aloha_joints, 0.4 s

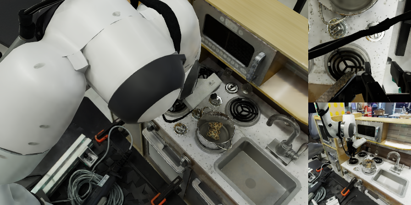R joints -15 41 21 -121 -34 158 -65, 546 101 197, 1 3 -100, -99 -13 -2, 34. Camera 137 -292 1084, 34 42 -84, 78 -62 0
[-0.266, 0.718, 0.371, -2.113, -0.595, 2.755, -1.127, 0.40]

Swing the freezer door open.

[-0.190, 0.357, 0.439, -2.372, -0.337, 2.711, -0.629, 0.47]
